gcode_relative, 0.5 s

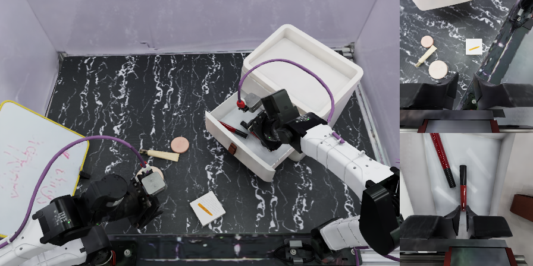R 295 -168 110, 49 25 -84, 67 -73 17, 15. L 97 135 139, 40 -70 -59, -87 -49 0, 39. Camera -180 0 950, 51 2 -86, 0 -100 -3

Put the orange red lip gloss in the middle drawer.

T1 G91 G1 X0.1 Y0.4 Z-9.3 A0.2 B-0.1 C0.0 S0.0
T2 G91 G1 X0.0 Y0.0 Z0.0 A0.0 B0.0 C0.0 S39.8
